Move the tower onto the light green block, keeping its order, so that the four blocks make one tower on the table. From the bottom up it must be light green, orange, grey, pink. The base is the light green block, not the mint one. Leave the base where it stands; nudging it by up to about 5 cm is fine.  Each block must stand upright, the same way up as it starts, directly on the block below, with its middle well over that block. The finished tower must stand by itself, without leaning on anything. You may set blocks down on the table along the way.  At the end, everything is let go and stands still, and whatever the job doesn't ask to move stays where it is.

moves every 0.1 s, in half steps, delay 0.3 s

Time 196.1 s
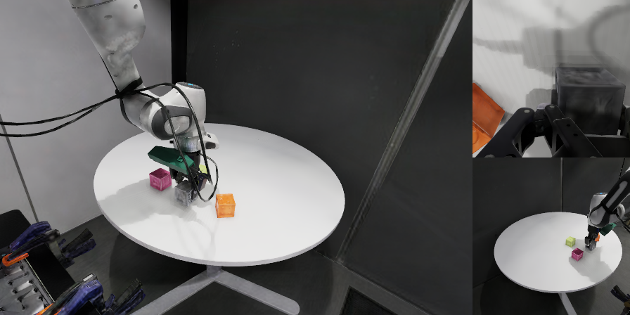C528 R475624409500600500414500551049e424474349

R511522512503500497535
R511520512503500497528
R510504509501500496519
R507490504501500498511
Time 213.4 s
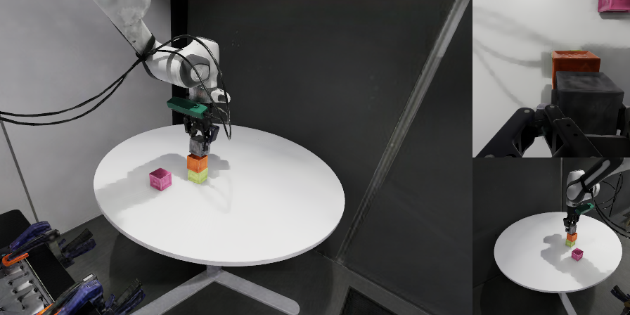C528 R479598445499600501416499554049e421478355

R499496496
R499498496
hold
R497502497
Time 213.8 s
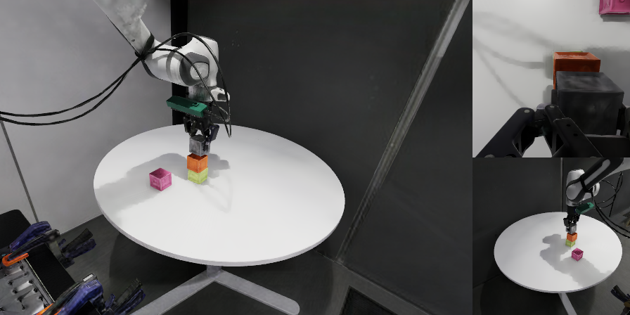C528 R479597445500600500416500554049e421478355

R497502497
R497502497
R497502497
hold
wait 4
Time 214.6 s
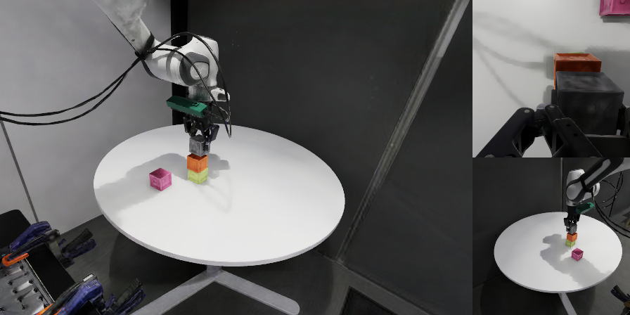C528 R479597444499600499416500554049e421478355

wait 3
R496508494
R490514484
R492514485
R495514490
R499506497
hold
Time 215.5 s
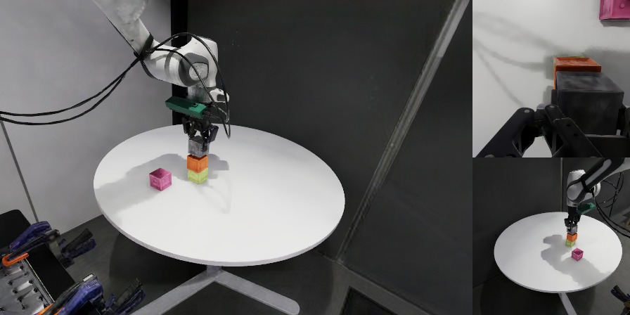C528 R478598442499600499416500554049e420477355

R501500504
R503500505
R503500505
hold
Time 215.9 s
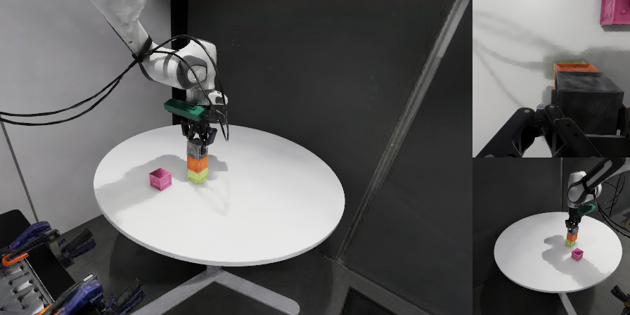C528 R478599441499600498416500554049e420477354

R501506503
R501512504503498499490
R501512503503498499535
R501510503502498501535
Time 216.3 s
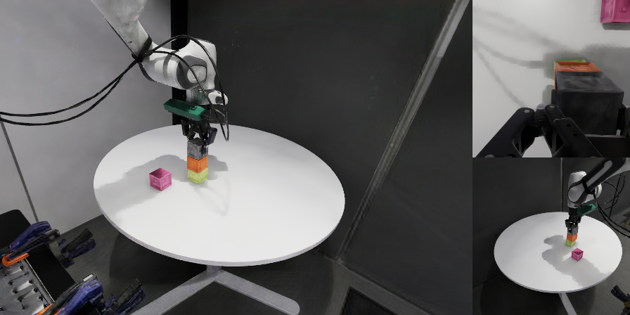C528 R478599442500600499416500554049e420476354

R501506503500498500535
R501506503500498500528
R499490502500498500519
R498474499499498502511
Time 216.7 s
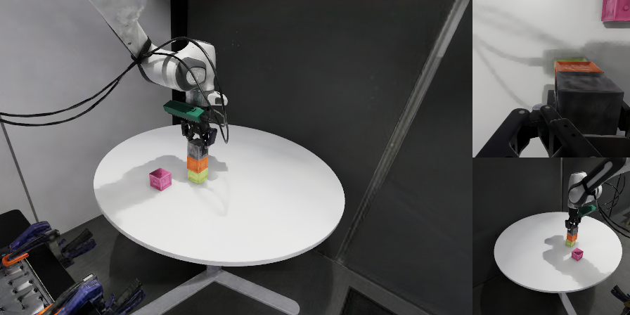C528 R478600442500600500416500554060e420476354

R496436499
R495404496
R454398475
R413406456495494503500
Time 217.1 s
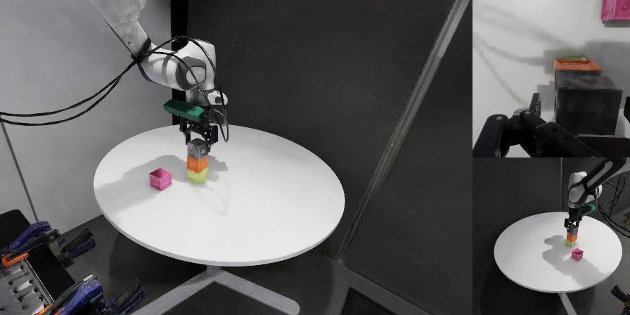C528 R478598442501600501416500554084e420475353

R378470436495494503500
R357530423495494503500
R367590424496496501500
R386626430
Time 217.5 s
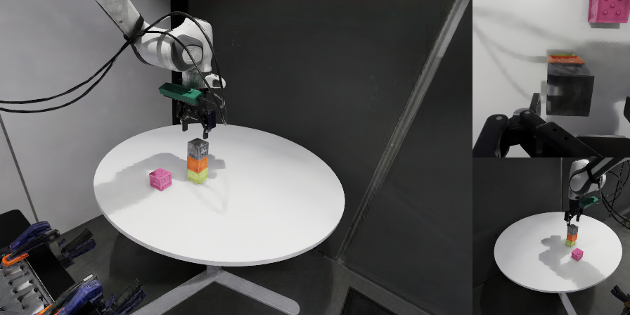C528 R473585441500600502415499552084e416469348

R420634447499498497500
R449628463
R476602482
R494580498
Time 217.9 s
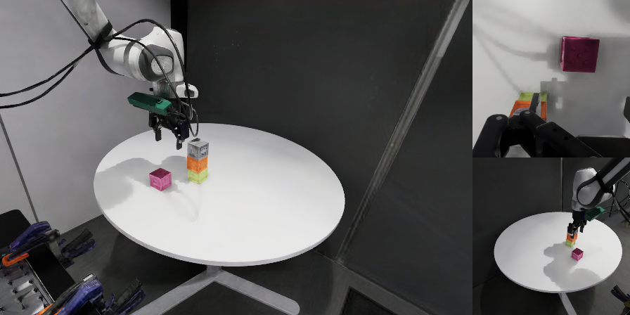C528 R455594433499600500413499549084e410463344

R504548508
R506526513
R508512515
R508506515
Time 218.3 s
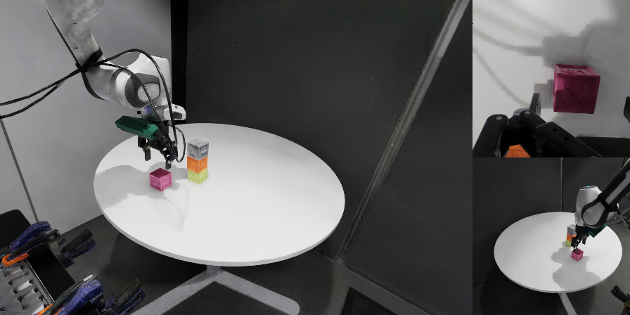C528 R447611426499600500412499548084e410466348

R508506515
R506508514
R506508513
R504508508
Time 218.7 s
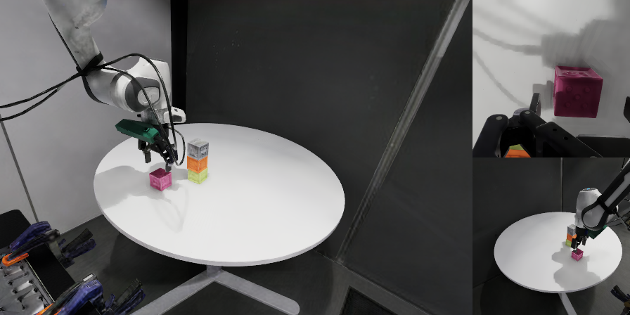C528 R447613426500600500412500548084e410468349

R503506503
hold
hold
R501496498
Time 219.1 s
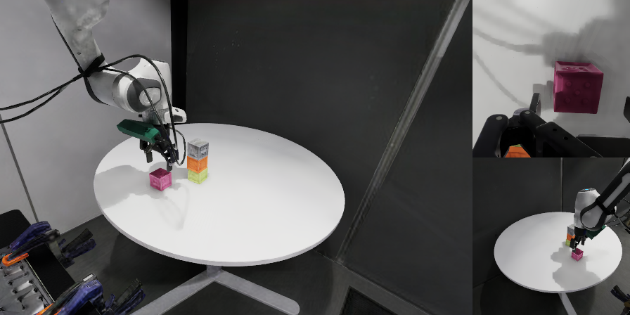C528 R448614428500600501413500549084e411468350

R499496496
R499496496
R499498496
R499498496
R499498496
R499498496
R497498495
R497496497
R499496497
R499496497
R499496497
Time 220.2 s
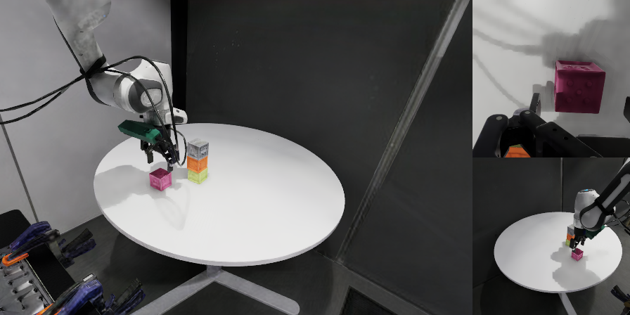C528 R448614428500600500413500549084e411469351

R499496497
R499496497
R500512500500502500500
R502530501500506500500
R502558501
R501584503
R504586508
R506580513
R507556519
R508536521
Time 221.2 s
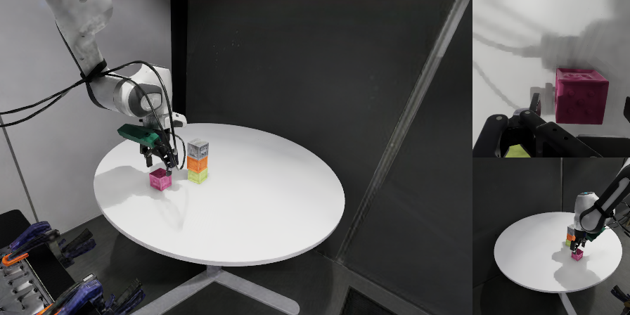C528 R448619427499600498414500550084e412471353

R508522521
R508516520
R508516520504502499460
R506516514504502499460
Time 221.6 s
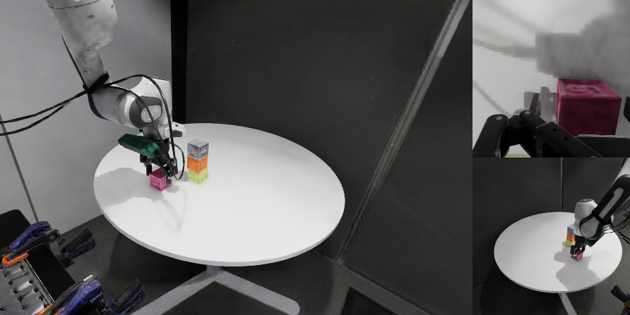C528 R447625426499600498414500550084e414475356

R503514509502502501460
R501510504502502501460
R499504504500500500460
R499500502500500500460
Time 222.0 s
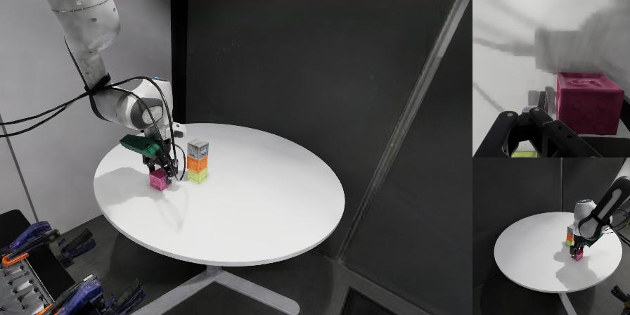C528 R448626428500600499414500551067e414476357

R497486501500500500460
R497470501500500500460
R499430502500500500460
R498392499
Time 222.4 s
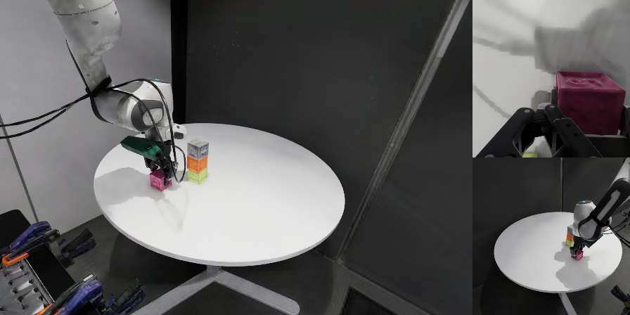C528 R449627428500600500414500551048e414477357

R500344494
R502310488
R514292488
R526290485
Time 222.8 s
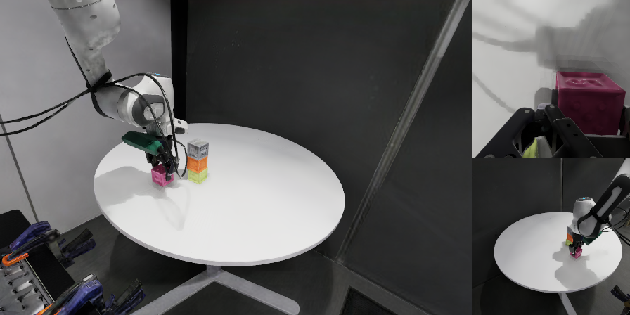C528 R450621431501600502414500551048e413474355

R551306493
R573324502496500501490
R605372519494500500490
R631414536493498502490
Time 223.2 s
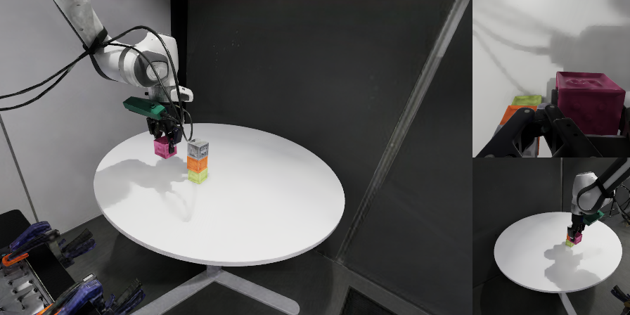C528 R453594434500600502415499552048e409464344

R623486537493498502490
R605548538493496502490
R562576528492494504490
R527578519492494504490
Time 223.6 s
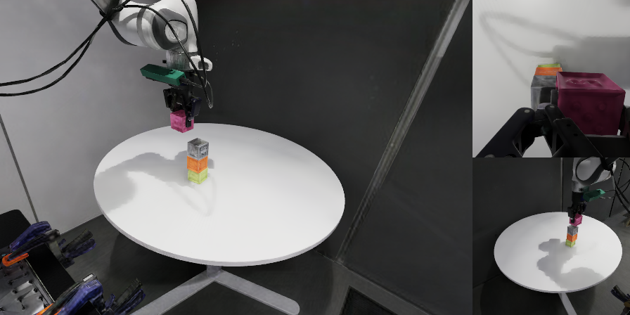C528 R468573438501600503417499555048e411462341

R506544513497494503490
R501512511499494502490
R498490506502494501490
R496482505502494501490
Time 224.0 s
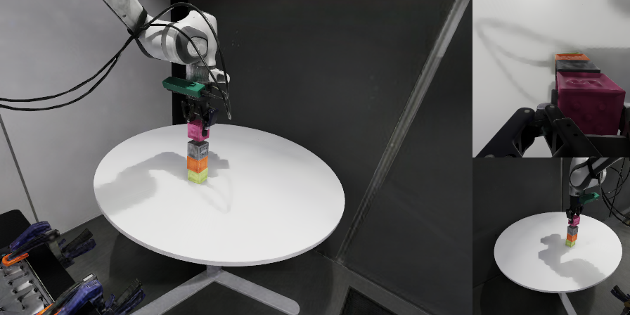C528 R478583441500600500417500556048e418470348

R496484501500494500490
R494486500499494502490
R492490498
R494492494
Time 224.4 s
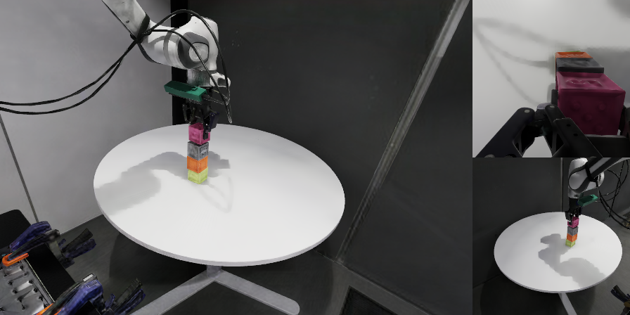C528 R479585442500600500417500555048e418472350

R494492492
R495494490
R496494492
R497496495
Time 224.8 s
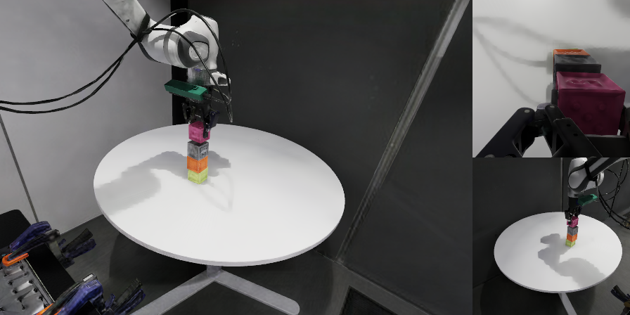C528 R479584443500600501416499554048e418472350

R499498496
hold
hold
hold
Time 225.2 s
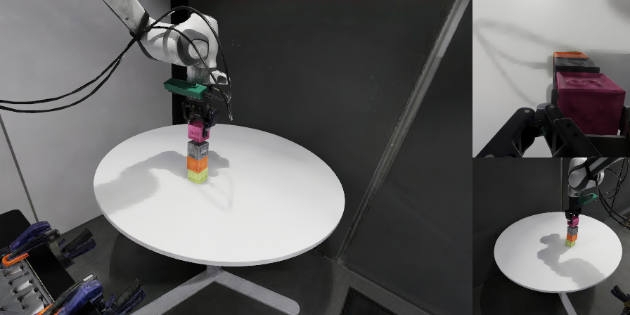C528 R478583442500600500415500553048e418471350

hold
R501512503503500499490
R503520503
R503526503
R504528506
R506526508505500497536
R507522511506500496536
R509518511506500496536
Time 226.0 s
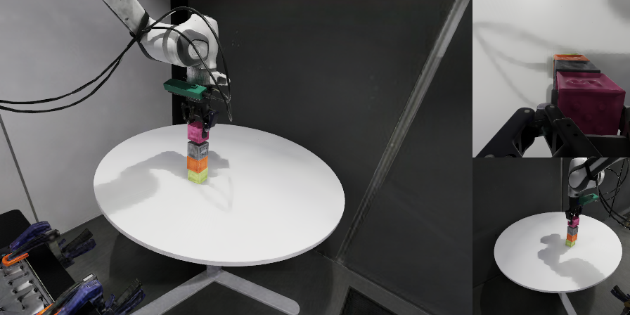C528 R478584442499600499415500553048e418471350

R507516511505500497528
R504500506503500499520
R501486503501500498511
R499452496
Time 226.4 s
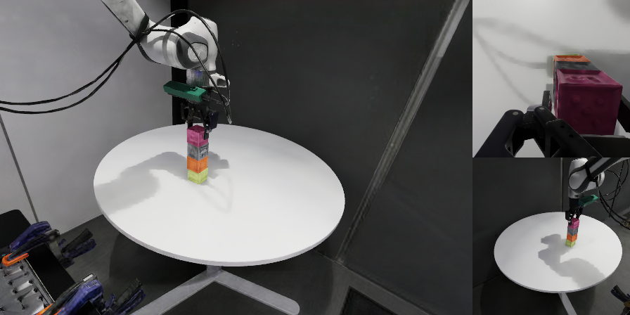C528 R478585442499600499416500554069e418471350

R496418492
R484396472
R475386454
R472408449
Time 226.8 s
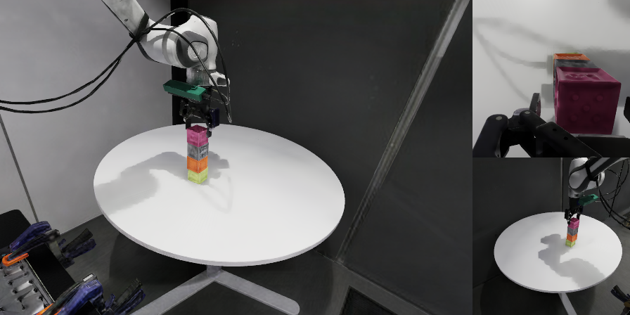C528 R478583442500600500416500554084e417470349

R471436447
R480468458
R487490469
R494502479
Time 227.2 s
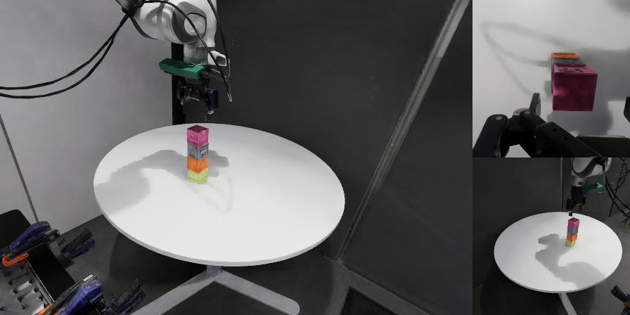C528 R476568439499600502416499554084e414464343

R499504485
R500502487
R501500490
R503498490
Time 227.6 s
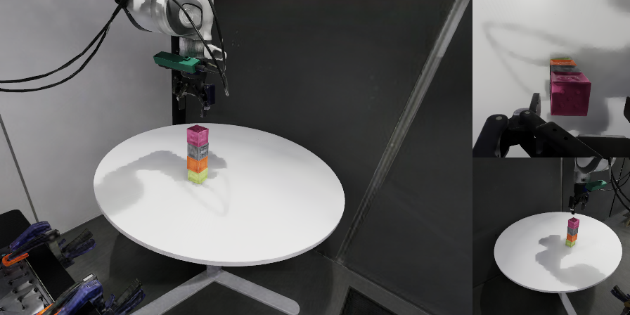C528 R473565436499600501416498554084e412461339

R502496492
R502496494
hold
hold
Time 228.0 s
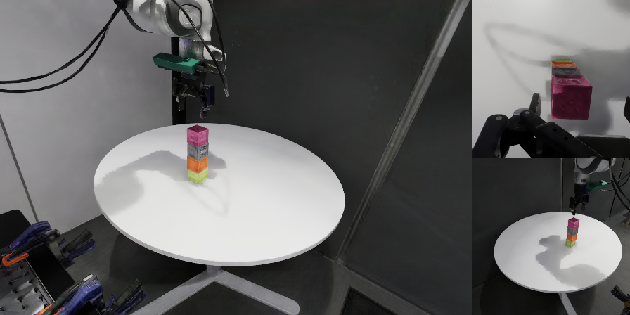C528 R473566435499600500415499553084e412461339

hold
hold
hold
hold
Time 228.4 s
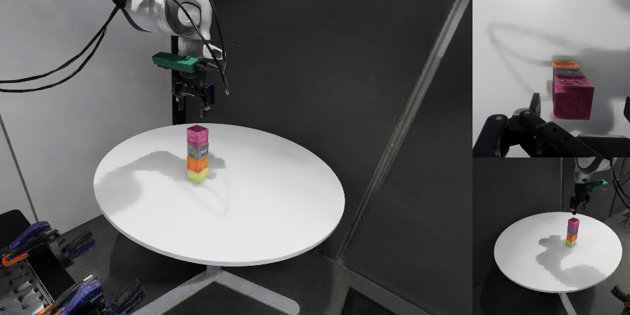C528 R474565434500600500415500553084e411461339

hold
hold
hold
hold
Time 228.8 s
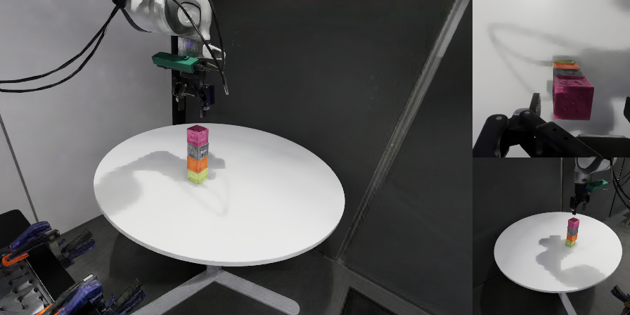C528 R473565434500600500416500554084e411461339

hold
hold
hold
hold
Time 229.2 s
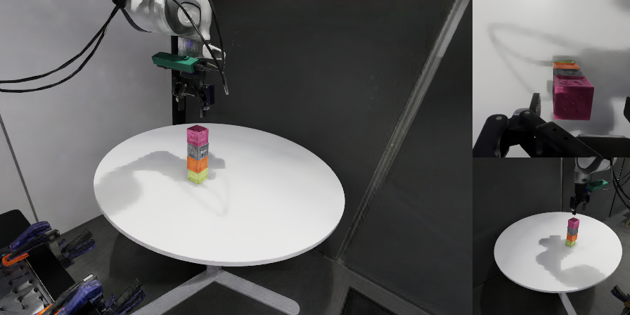C528 R473565434500600500416500554084e411461339

hold
hold
hold
hold
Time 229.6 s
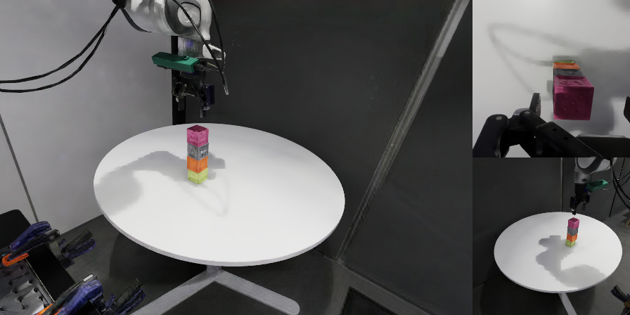C528 R473565434500600500416500554084e411461339

done
